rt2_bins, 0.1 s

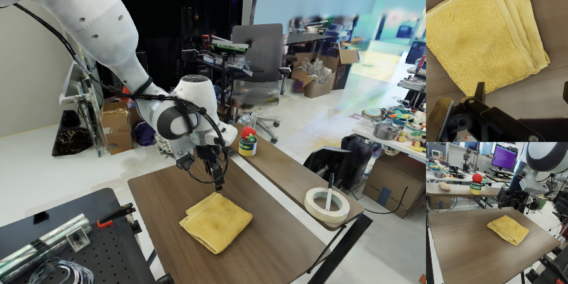R 607 88 130, 14 -3 -99, 20 98 0, 89. Camera 286 -435 649, 44 73 -52, 85 -52 0

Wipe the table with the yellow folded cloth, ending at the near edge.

0 123 120 116 128 130 122 0
